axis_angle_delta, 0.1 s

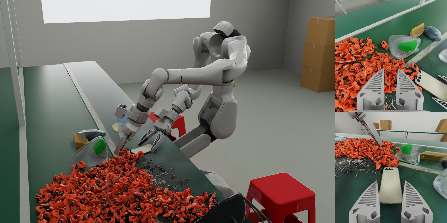R 490 138 20, 75 29 -60, 37 -93 1, 90. L 660 284 100, 39 -26 -88, -57 -82 -1, 45. Camera 958 1749 825, -32 -88 -34, -94 34 0

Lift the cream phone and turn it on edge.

right position: -0.2 0.1 -0.2; rotation: 0.16 0.99 0.07 0.5; gripper: 7.8
left position: 0.0 0.0 0.0; gripper: 4.6
